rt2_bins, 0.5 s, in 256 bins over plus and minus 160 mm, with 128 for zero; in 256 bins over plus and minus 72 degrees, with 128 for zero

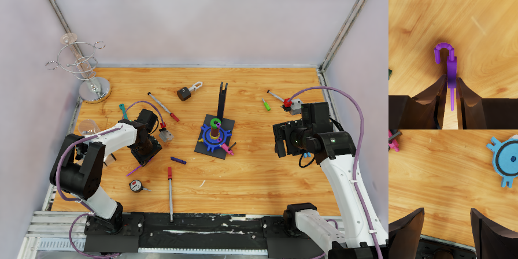R 218 -269 201, 55 15 -82, 27 -96 0, 59. L 238 229 15, 9 -9 -99, -75 -66 -1, 9. Camera -163 7 962, 50 3 -86, 2 -100 -2

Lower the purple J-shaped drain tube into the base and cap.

0 128 128 128 128 128 128 193 130 114 168 122 120 124 255
